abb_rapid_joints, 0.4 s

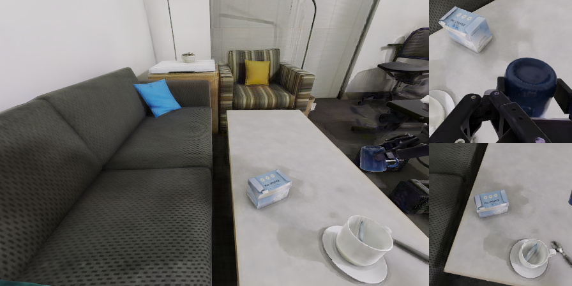R joints -34 68 13 -90 68 136 46, 624 -99 182, 41 68 -61, 73 -64 -22, 59. Camera 282 464 511, 83 -13 -55, -17 -99 -2
MoveAbsJ [-33.7,68.5,12.6,-89.8,68.4,135.8,46.1], vmax, fine, tool0;
g_MoveTo 58.7;

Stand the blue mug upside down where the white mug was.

MoveAbsJ [-49.1,83.1,26.9,-90.8,100.3,137.1,-0.8], vmax, fine, tool0;
g_MoveTo 18.8;
